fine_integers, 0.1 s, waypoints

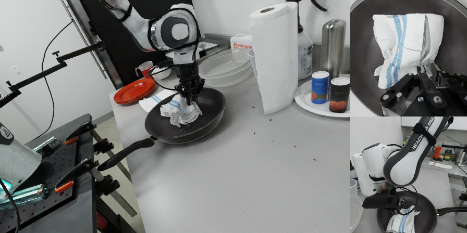R 565 117 42, -25 -6 -97, 95 16 -26, 17. Camera 347 -533 429, 17 84 -52, 86 -38 -34
56542,11653,4249,-19205,-22681,3189,1686

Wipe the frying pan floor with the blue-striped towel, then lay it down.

56416,6820,4742,-19210,-22495,2846,33
